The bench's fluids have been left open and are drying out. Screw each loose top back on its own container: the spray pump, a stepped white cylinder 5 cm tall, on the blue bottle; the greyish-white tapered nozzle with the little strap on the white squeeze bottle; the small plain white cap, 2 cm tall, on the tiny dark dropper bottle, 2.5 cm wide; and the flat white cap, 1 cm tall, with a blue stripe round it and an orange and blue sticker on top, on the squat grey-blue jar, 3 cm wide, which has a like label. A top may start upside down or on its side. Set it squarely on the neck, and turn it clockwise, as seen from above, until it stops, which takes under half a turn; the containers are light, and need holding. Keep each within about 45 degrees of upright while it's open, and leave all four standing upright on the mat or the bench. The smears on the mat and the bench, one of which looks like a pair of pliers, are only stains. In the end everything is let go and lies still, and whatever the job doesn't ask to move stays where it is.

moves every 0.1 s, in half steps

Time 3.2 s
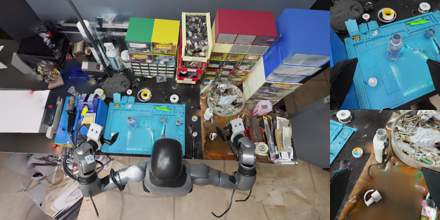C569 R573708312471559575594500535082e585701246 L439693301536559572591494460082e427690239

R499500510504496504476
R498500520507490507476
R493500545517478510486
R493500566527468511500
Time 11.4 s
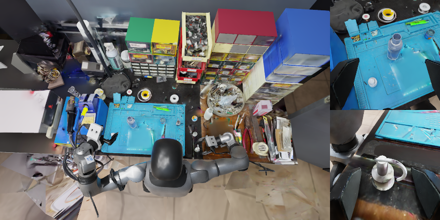C569 R544746287412539473472504596057e583697269 L439693301537557573591493460076e427692238

R500474502 L521522492519516478494
R496462502 L529534489526522469500e509576459
R498446500504498500500 L559550495535534456500e514608463
R496438496504498498500 L580558503538542452500
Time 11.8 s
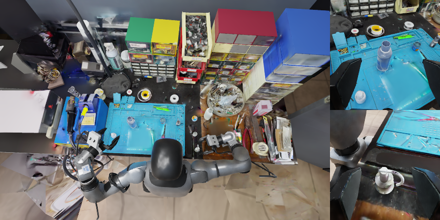C569 R545739287413541473472504596057e583692266 L443697299554532578584484448073e429706233

R502448484523492489500 L618554521537548456500
R503462474541486478500 L639552536530546463500
R505478474555474472500 L654542548519540476500
R500484480559466473500 L655534554512534485500
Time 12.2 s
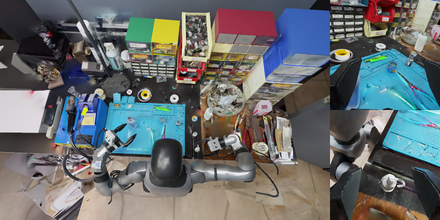C569 R547733283421557479466487593057e582683257 L464705306574504567567480428073e432725239

R500492486559458474500 L649526553502528496500
R501494490559456474500 L641520552500522500500
R501496494555452474500 L628518547494516503500
R502498496553452474500 L618516544491512505500
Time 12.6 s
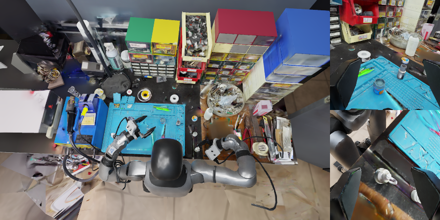C569 R547731282436575485441465573057e580679252 L486707316581504559559482421073e430726256

R500500498549448473500 L612518543489510507500
R502502500547446473500 L610522543487510507500
R502502502543444473500 L617528549485508510500
R504504504541444472500 L627534553482506514500
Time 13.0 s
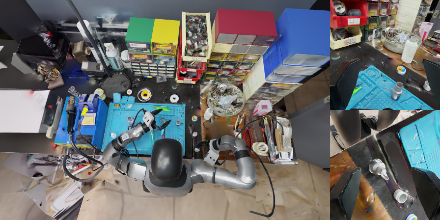C569 R547731283452587490418459540057e580678251 L507707325584507555555480419073e435724279

R502504504538442470500 L637540554484506518500
R501506506534440470500 L637548556485504523500
R499506508530438467500 L634546557493500523500
R499508510528436467500 L633542553500500522500
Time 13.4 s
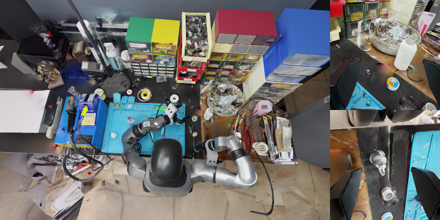C569 R547732284471596496404471501057e580679252 L532714333585520549553477418073e456724297

R499508512524436464500 L629548537510500515500
R498510514520436464500 L626552524521502508500
R494510513512446467500 L600550501534502498500
R494508513507456471500 L576542484541504493500
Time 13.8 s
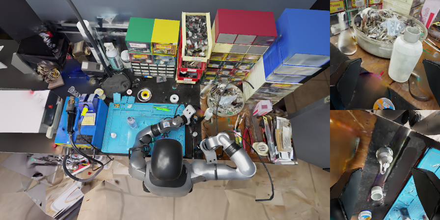C569 R547734285492600498407492465057e582682260 L552727336584521550553485417073e472727298

R493506509500474482500 L543522477537504492500
R493504507497488490500 L531500475531506491500
R496502504 L516482484521504492500
R496502502 L511476489515504494500
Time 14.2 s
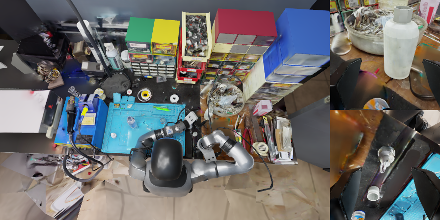C569 R547734286500600497409498458057e582684266 L555733334584513552553495415073e474732295

L509470493511504495500
R496500502 L509472495509504495500
R496500502 L509472495509504495500
L509472495509504495500
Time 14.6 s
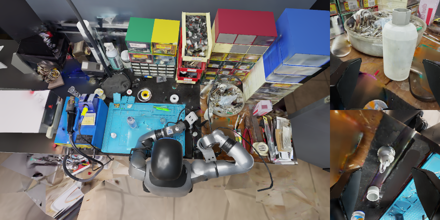C569 R547734286500600497409498458057e582684267 L556732334585512552552496415073e474732295

L507476495506502497500
L505482494
L502490496
hold
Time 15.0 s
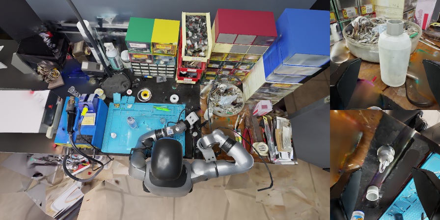C569 R546734286499600497409498458057e582684267 L557729333586509551551497414073e475731295

hold
hold
R500508500 L506500505
R500516502 L511500505
R500532504 L523502513
